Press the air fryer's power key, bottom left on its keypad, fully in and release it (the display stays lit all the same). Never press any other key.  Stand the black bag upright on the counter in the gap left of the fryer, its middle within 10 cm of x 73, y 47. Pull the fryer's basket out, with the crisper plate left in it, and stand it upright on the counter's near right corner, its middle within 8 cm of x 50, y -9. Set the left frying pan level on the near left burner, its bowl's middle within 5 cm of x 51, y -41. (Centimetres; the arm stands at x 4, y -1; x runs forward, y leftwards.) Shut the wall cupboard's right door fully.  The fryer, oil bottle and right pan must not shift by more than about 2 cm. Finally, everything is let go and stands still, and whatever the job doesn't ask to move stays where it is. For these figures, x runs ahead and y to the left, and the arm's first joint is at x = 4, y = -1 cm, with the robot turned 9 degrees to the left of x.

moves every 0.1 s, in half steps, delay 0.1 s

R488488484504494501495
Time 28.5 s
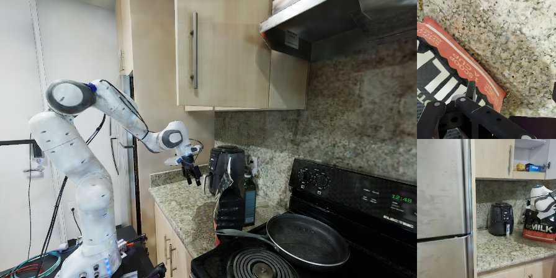C508 R485595464528596490442525577087e383487396

R478476468510488503495
R458454439518478503486
R437434416526470504490
R420418399530464503480
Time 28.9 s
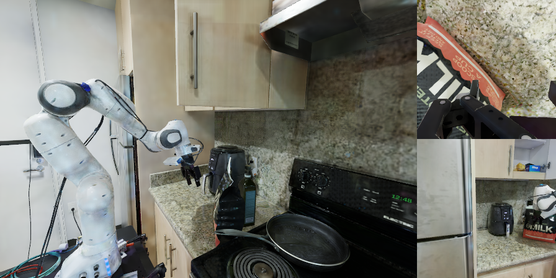C508 R484591458527596497436520574072e377491388

R404412390534458504489
R400410387537456503480
R406412388541454502490
R425416388544454499482
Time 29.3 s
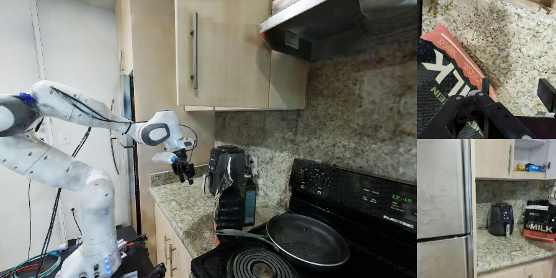C508 R474577437523596517422507562049e357508366

R442418388545456497491
R466430398540462493484
R486440408533468493492
R501444415528472492494
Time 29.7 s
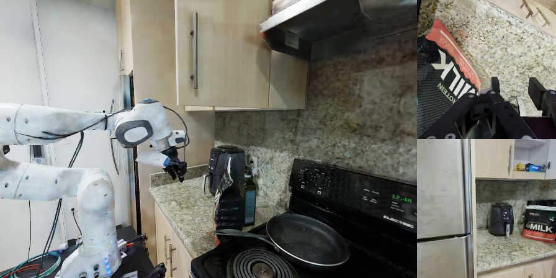C508 R470568424520590539413498550033e347524354

R506460437516480494500
R516462434514482494494
R524462428514482494494
R529458417518482495495
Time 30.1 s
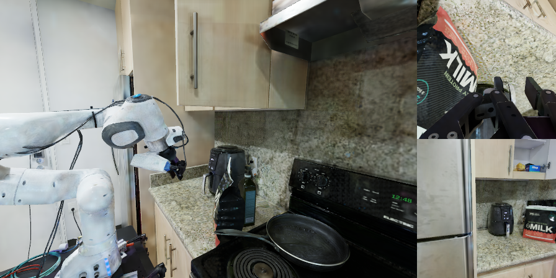C508 R472562414520585550409497542027e345531350

R524466434514484496500
R526464433514484496494
R529462431514482494494
R534458422518480495494
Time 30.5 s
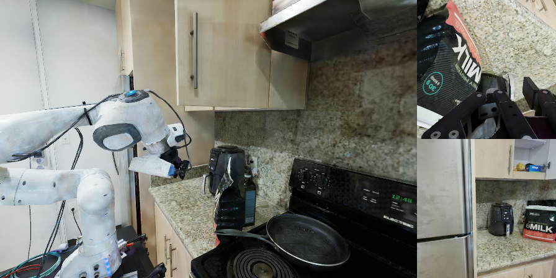C508 R477557403520578559407496536021e348533346

R528466435514482496500
R530464434516482496494
R531462430516480494494
R536458421519480493495
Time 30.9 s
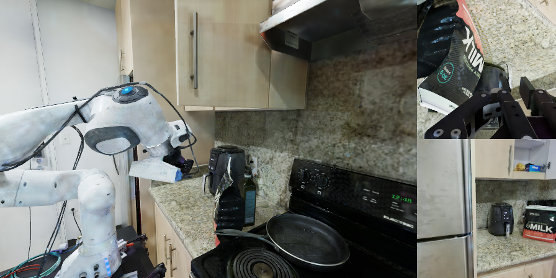C508 R481553395518573566405496531014e352534341

R530466436514482496500
R538450428521480494494
R550432417527476493494
R565404415534474491490
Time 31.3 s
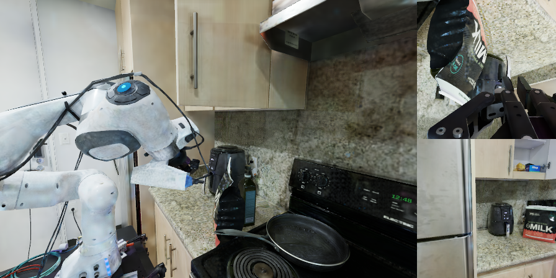C508 R486547384517566573403497524008e361536335

R577386419538472491495
R583370448538472491493
R583362473536474492500
R579358503531478495500
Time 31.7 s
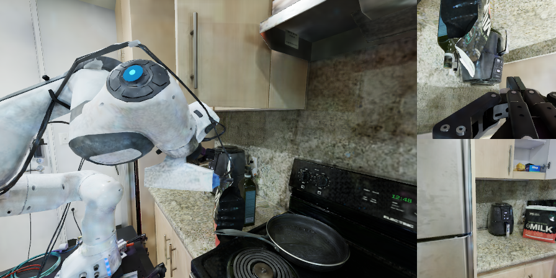C508 R500529376511547587401499513000e380538328

R575358522526480495500
R568360539521484500500
R565362549516488501500
R562362556514490502500
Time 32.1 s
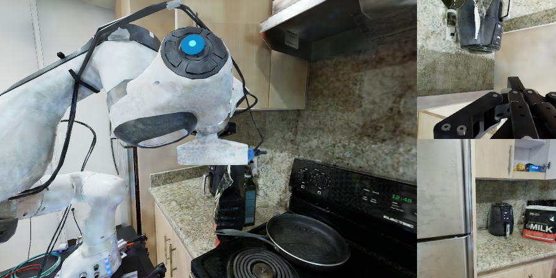C508 R509512381506536593400500506000e396536327

R562360558514492502500
R560362558514494502500
R561366556515494500500
R537396557510496501500
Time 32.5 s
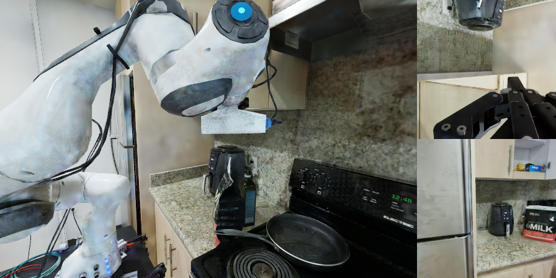C508 R518492392501528596400500501000e410531330

R511424560508498500500
R493452552
R481470542502504501500
R478484537501506502500
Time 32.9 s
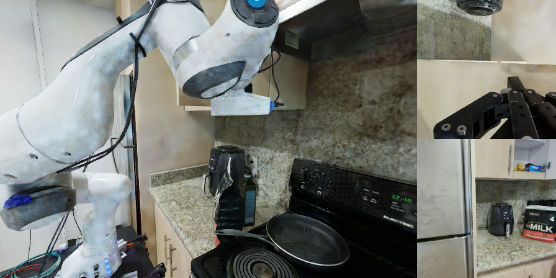C508 R518485400500527596400500500000e414528332

R477492535501508502500
R474494538501508502500
R473494542501508502500
R465494561501512502500
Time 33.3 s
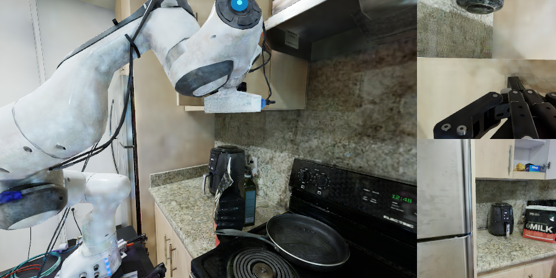C508 R516485404504527596400500504000e408527332

R455494580503514503500
R452496598503516503500
R449500608501518502500
R452502611501518502500
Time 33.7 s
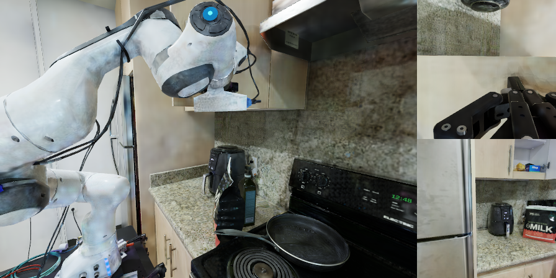C508 R511484415513527595401501513000e400526332

R460502611503518503500
R469502610503518503500
R474504607503518503500
R485504606503520503500
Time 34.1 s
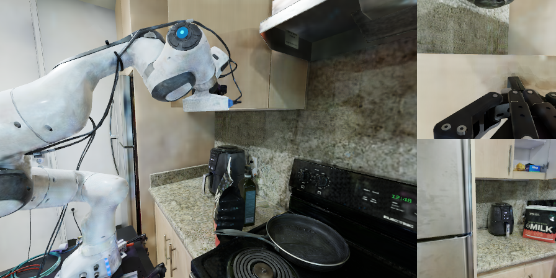C508 R506484431521526594402501522000e393523333

R493504607501520502500
R499506606501520502500
R510506607499522502500
R518506606499522502500
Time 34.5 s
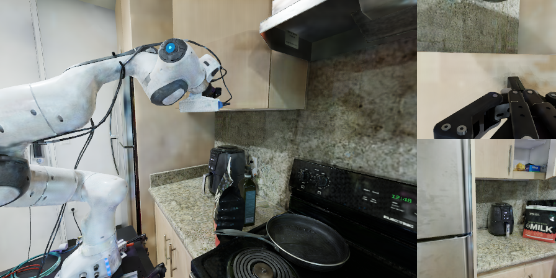C508 R506484443529525592405501530000e391519336

R525506606499522504500
R534506602499522504500
R541504600499522504500
R547504600499522502500
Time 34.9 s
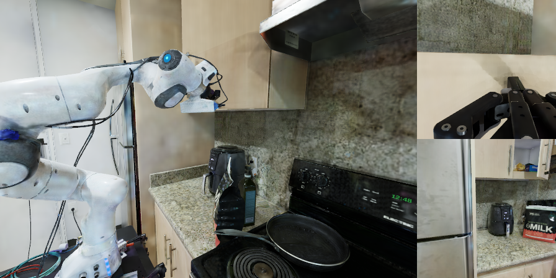C508 R509484458538526589408500540000e392512342

R556504598499522502500
R563504596499522502500
R565502590501520502500
R553496568501514502500
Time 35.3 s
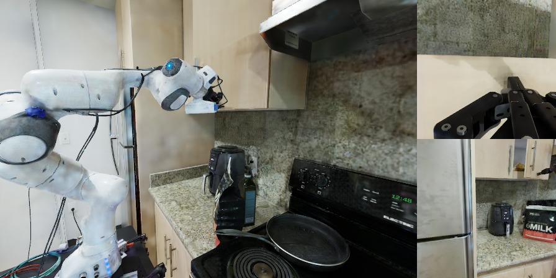C508 R516486470547526584413500549000e395504351

R552490557501512502500
R549486546502512501500
R549482540502512501500
R544482534502510501500
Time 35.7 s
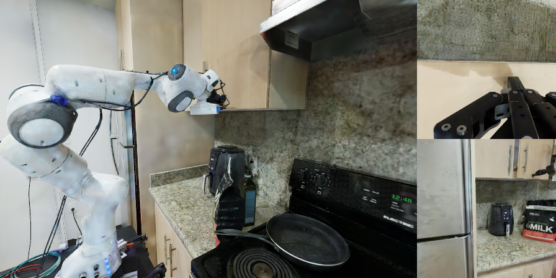C508 R521487477551527581415500553000e398498359

R538482528504508501500
R535482523504506499500
R532482520504504499500
R532484520504504499500
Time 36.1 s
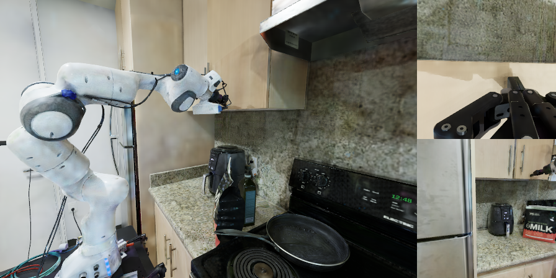C508 R525486481554528580417500556000e400496363

R530484519504504499500
R532484520504506499500
R530484519504504499500
R525484516
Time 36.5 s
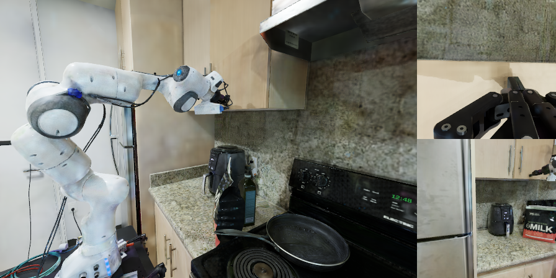C508 R527486482555527579418500557000e402495365

R521484513
R516484509
R515484507
R513484506
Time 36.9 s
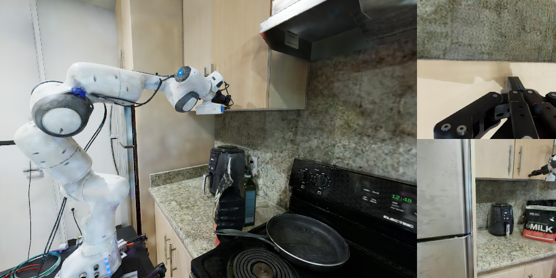C508 R528486483555527579418500557000e403494366

R513484506
R511488505
R509492505
R507494504
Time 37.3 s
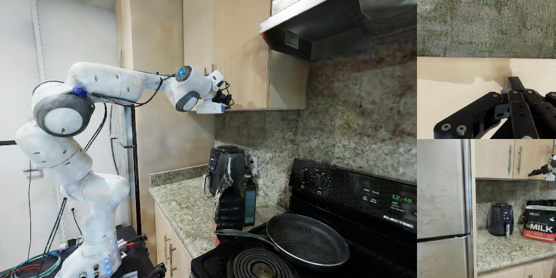C508 R528485483555526579418499557000e403494366

R507494504
R492502493499502498514
R474510484499502498508
R456524466498502499522
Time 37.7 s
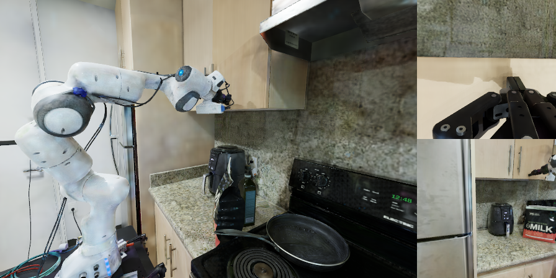C508 R527485484555526580418499557012e402495366

R443540447496502501512
R433546444496498501512
R437562439488492505513
R446576436481486507511
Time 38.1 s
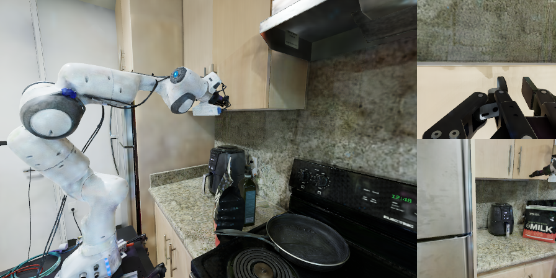C508 R523490477555528579418499558031e397497362

R454582438475482507509
R467588436470480508509
R477592437466478509509
R484586443469478507507
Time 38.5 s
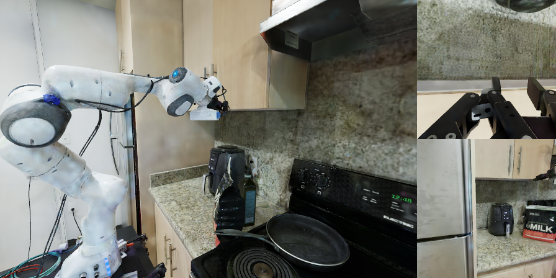C508 R521500470548539579415500552045e395499357

R488584444467478507508
R493584441466476509508
R493574446469478507507
R498574443466478509509
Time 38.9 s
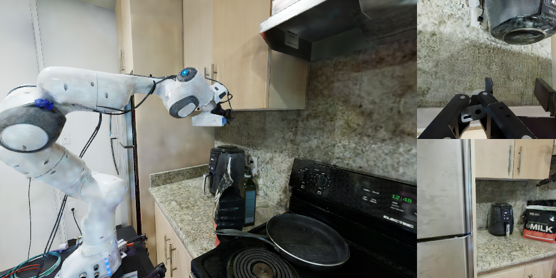C508 R521512462539551577410502544053e395500356

R500578444464478508509
R500572450466480509509
R505576449466478509510
R505580447464478510508
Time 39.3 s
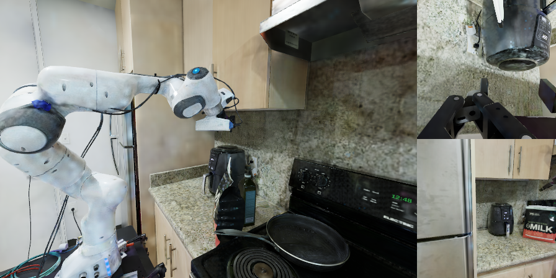C508 R522522455529563572407503535064e397500356

R505574449466480509507
R506576445466480511509
R504574445466478511509
R503570447467480511507
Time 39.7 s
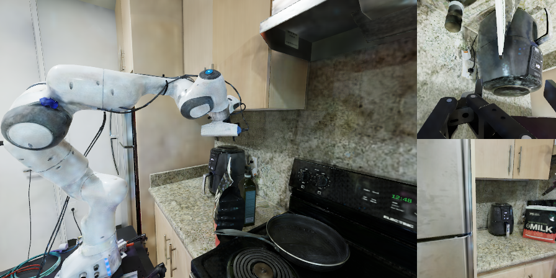C508 R524533449520573565404502527080e401498359

R503552457473484507500
R499544462475486505508
R496540463477486506508
R494538463479488506507
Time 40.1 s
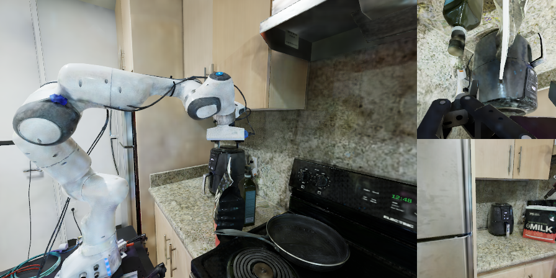C508 R526540445514580559402502521088e404496362

R496536465481488507500
R493530467484490506500
R493528469484490506500
R492526470486490506500
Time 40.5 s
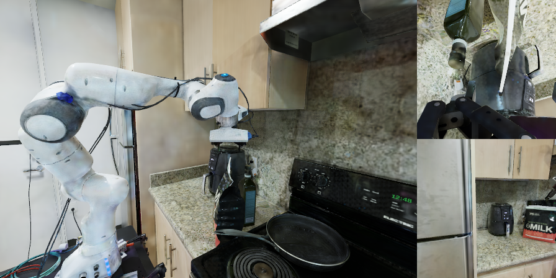C508 R527543442511583555402501518088e406496365

R492526470486490504500
R492526470486490504500
R490520472488492505500
R489516476490494505500
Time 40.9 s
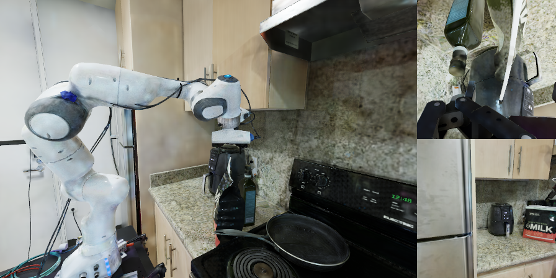C508 R527546441509585552401501516088e407495366

R488512478491494503500
R487510479493494504500
R485510481493494504500
R485510481493494504500
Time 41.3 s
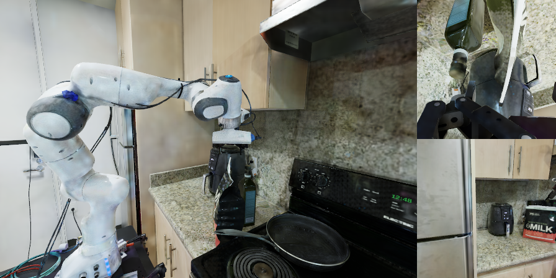C508 R527546440508585551401500515088e408495367

R488506484495496503500
R493504489
R495502494
R496500499
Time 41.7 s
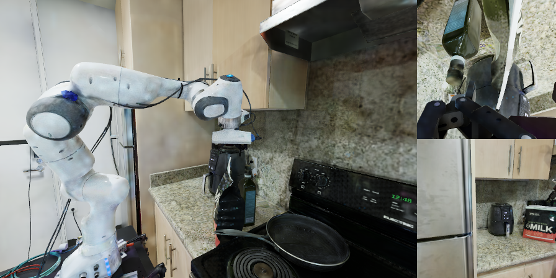C508 R526547438506587549401499514088e408495366

hold
hold
hold
hold
hold
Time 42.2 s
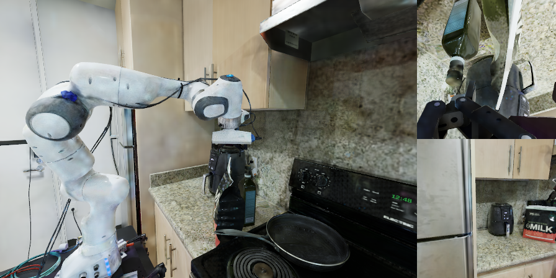C508 R526547438506587549401499514088e408495366

hold
hold
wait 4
R501522511500500500480
R504542522500500500480
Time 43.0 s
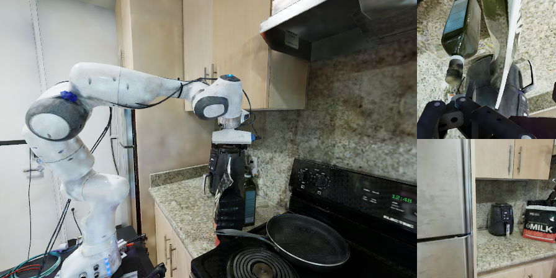C508 R525548439505587549401499513080e408495366

R508564536499500498462
R518578543499502496473
R521576540499502496474
R523568534499504496485
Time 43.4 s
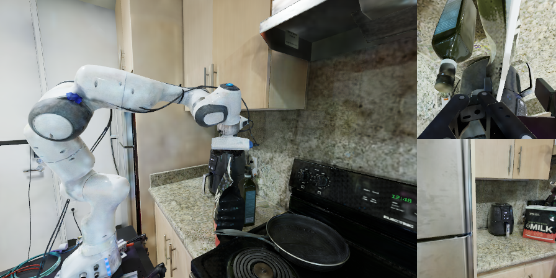C508 R524558445504587549401498512042e410495367

R522550523499504496490
R522536517
R522522511501504496462
R522512504504504495465
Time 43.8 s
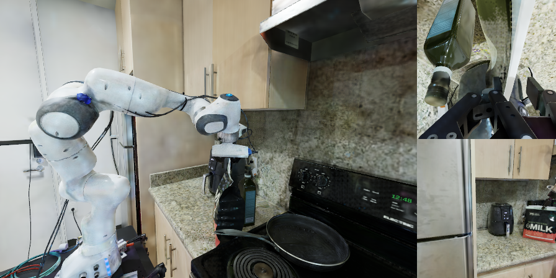C508 R525563447504588548401498511033e412495368

R522508502504504495468
R520506502503504497478
R516506503503504497488
R516506503503504497494
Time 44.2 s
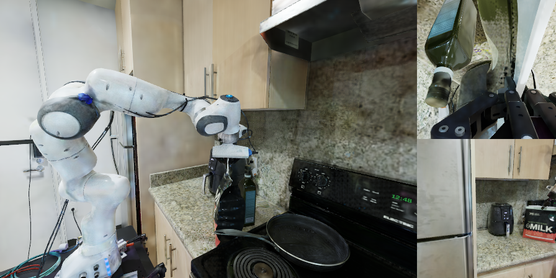C508 R525563447504588548401499512005e412495368

R516506501503504497495
R516506503503504497495
R516506503
R516506503
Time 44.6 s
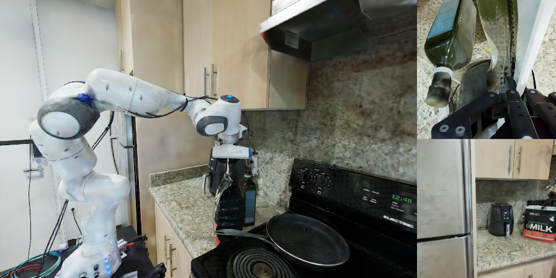C508 R526563448505587549401499512005e412495369

R513506500
R511506499
R500496500
R488486498
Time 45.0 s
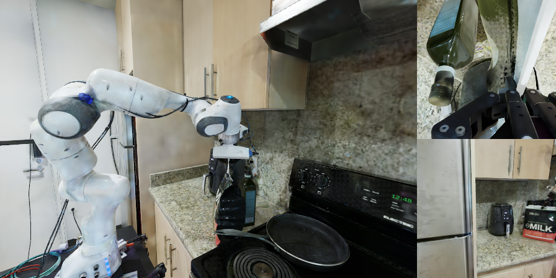C508 R526563448505587550401499513005e412494369

R477472499
R469456499
R467440498
R465426498
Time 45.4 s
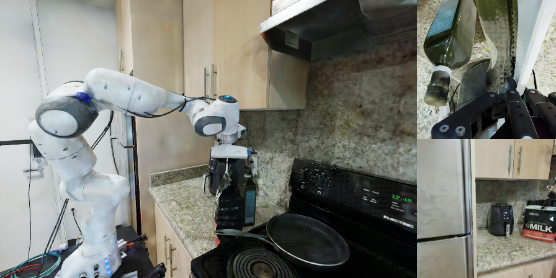C508 R524563448506587549401499512005e410494369

R473428498
R480430496
R485432495
R487432494
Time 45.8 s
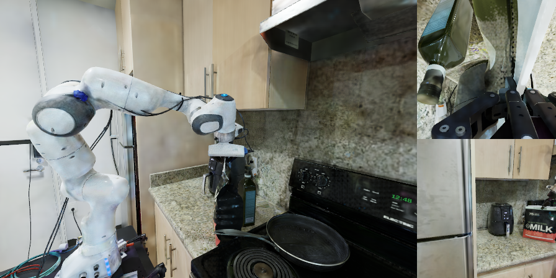C508 R522562448506588548401499512005e408494369

R487432496
R492436498505502497495
R497446497507502498495
R502464501
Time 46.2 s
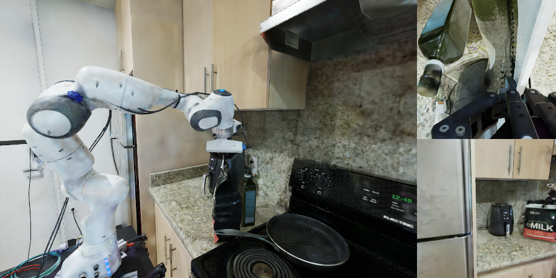C508 R520556447506587548401500513005e406495367

R504484501
R503500505
R502508507
R504510507
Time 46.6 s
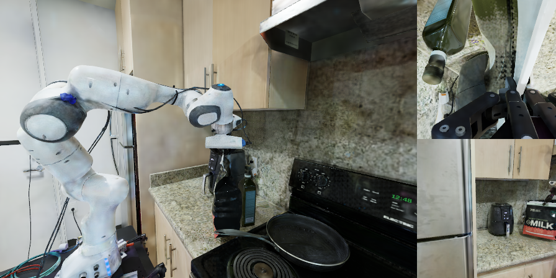C508 R520553447507586550401500514005e405495365

R504508507
R505508506
R505504504
R506502502
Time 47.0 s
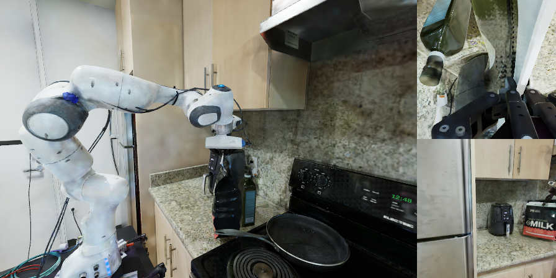C508 R520554448506587549401500513005e406495365

R483498501
R461496503502506499495
R431494506502508499495
R406496507502510499495
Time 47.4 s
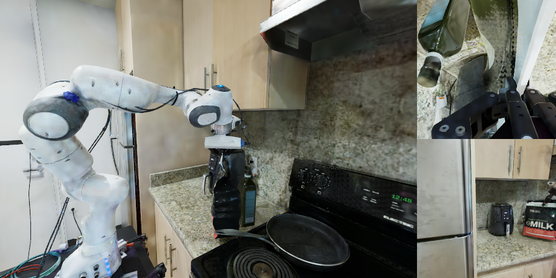C508 R515553449506588548401499516005e402495364

R400496506503510497495
R393498508506510495495
R391500509506510495495
R388502510506512495495
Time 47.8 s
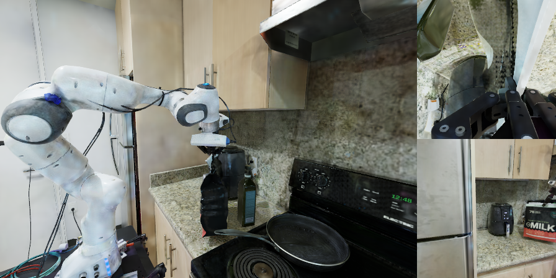C508 R503552450507588547402498519005e394498360

R417502506506508493495
R423504512504510493495
R423504521504510493495
R416506529504512493495
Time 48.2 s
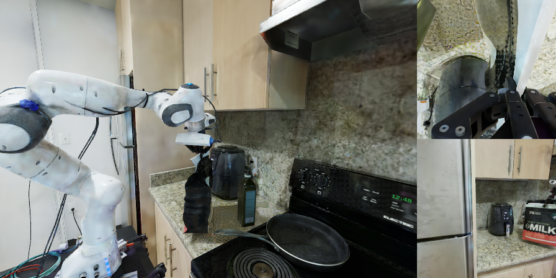C508 R490552453508588547403497523005e385502355

R437506523502508492495
R439508530504508493495
R438508538504508493495
R433508551504510493495
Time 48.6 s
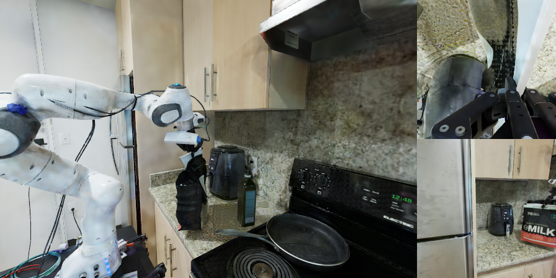C508 R479551459511588547404498526005e379505353

R448508541504508495495
R452508548504508495495
R456508558505508497495
R453508572505506497495
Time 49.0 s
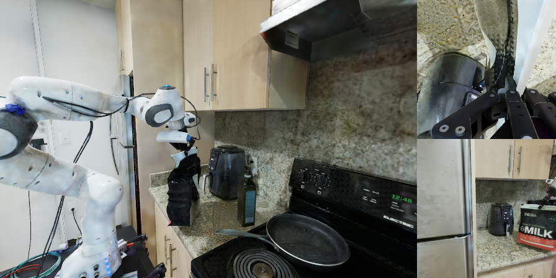C508 R471551465513588545404499529005e377506352

R466506559505504497495
R468506566505504497495
R470508570505506497495
R465510583504506499495
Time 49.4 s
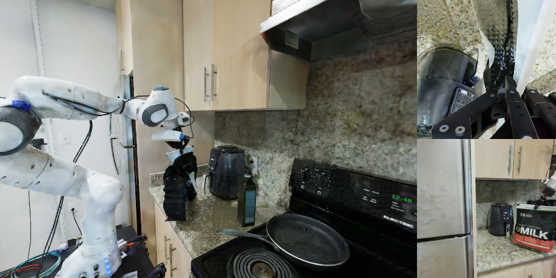C508 R464551476515588546405500530005e377504354

R475512568504504499495
R477512570504504499495
R480512573504506499495
R475510582504508499495
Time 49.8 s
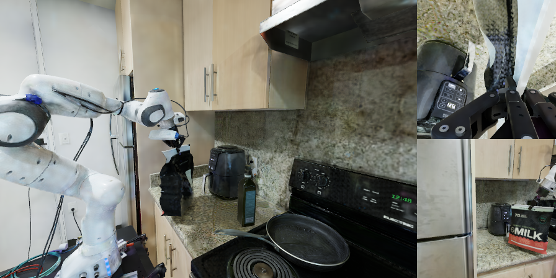C508 R458551485515588546405500531005e378502357

R486508567502506499495
R491506572502508499495
R495504578502510501495
R496502591502512499495
